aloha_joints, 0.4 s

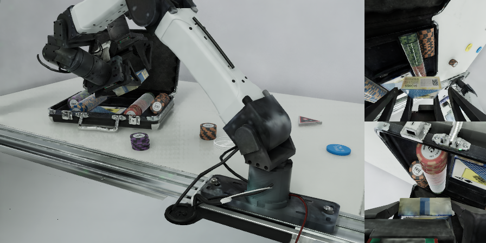R joints 77 140 115 -58 60 52, 249 45 98, 86 -13 -50, -11 89 -43, 64. L joints -38 120 102 -60 26 -47, 309 65 126, -12 -45 -89, 11 -89 44, 93. Camera -497 -514 318, 84 44 -32, 47 -88 1
[-0.671, 2.087, 1.782, -1.046, 0.448, -0.815, 0.97, 1.351, 2.447, 2.011, -1.016, 1.050, 0.906, 0.68]

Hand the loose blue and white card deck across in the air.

[-0.670, 2.098, 1.788, -1.053, 0.445, -0.813, 0.97, 1.351, 2.447, 2.011, -1.016, 1.050, 0.906, 0.25]
